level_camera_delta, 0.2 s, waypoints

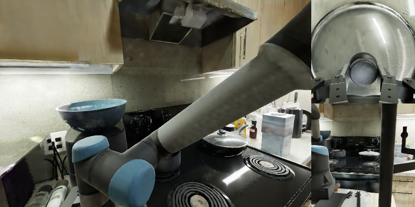R -163 417 258, 0 100 0, -18 0 98, 37. Camera 417, -1 14 99, 100 6 0

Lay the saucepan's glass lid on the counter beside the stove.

R501503499500500499464
